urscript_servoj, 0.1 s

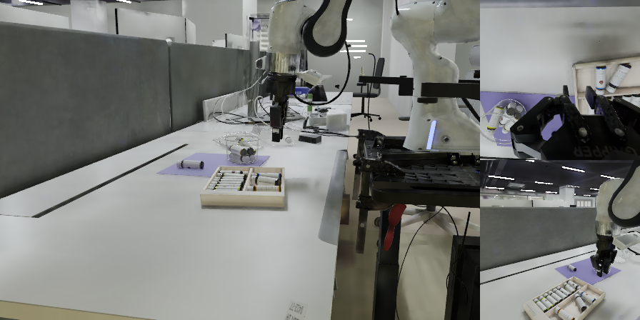R joints 64 9 -45 -155 10 164 11, 404 106 114, 6 -5 -100, 4 100 -5, 35. Camera 228 1377 306, 21 -96 -20, -98 -21 0
servoj([1.1244, 0.1520, -0.7830, -2.7034, 0.1803, 2.8586, 0.1911])
rq_move(154)

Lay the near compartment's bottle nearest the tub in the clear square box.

servoj([1.0640, 0.2052, -0.6754, -2.6440, 0.2892, 2.8147, 0.0706])
rq_move(153)
